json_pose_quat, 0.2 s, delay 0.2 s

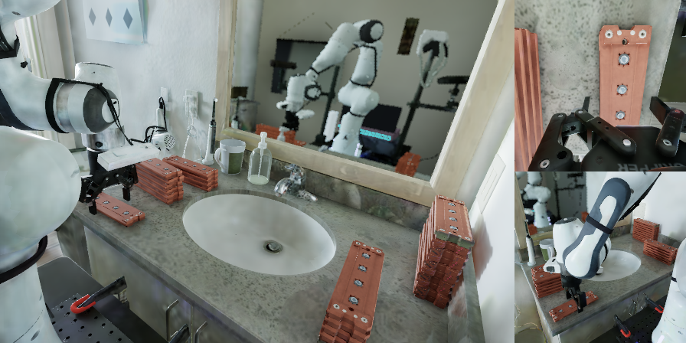R 301 238 9, 0 0 -100, -100 -2 0, 88. Camera -44 -374 401, 81 45 -38, 52 -85 11
{"arm": {"position": [0.301, 0.238, 0.009], "rotation": [0.001, 0.716, -0.698, -0.001], "gripper": 0.088}}

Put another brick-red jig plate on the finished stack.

{"arm": {"position": [0.300, 0.237, 0.010], "rotation": [0.000, 0.716, -0.698, 0.004], "gripper": 0.048}}
